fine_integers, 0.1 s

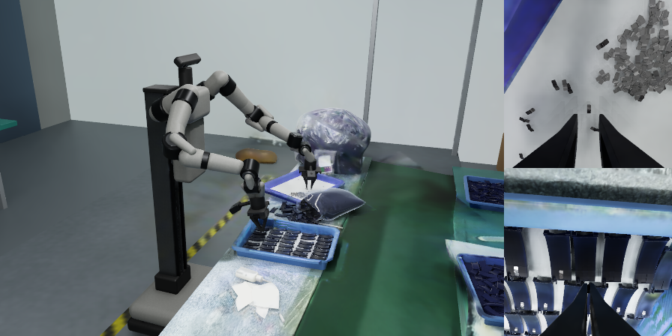R 434 -296 45, 15 2 -99, -11 99 0, 2. L 504 199 34, 0 0 -100, -96 -28 1, 17. Camera 906 -1720 836, -32 88 -34, 94 34 0
43444,-29617,4480,-1697,29837,107,210,50427,19932,3361,25068,-18850,-30,1746

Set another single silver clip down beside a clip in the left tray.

43471,-29694,4331,-1668,29831,116,114,50374,19838,3193,25045,-18921,-37,1880
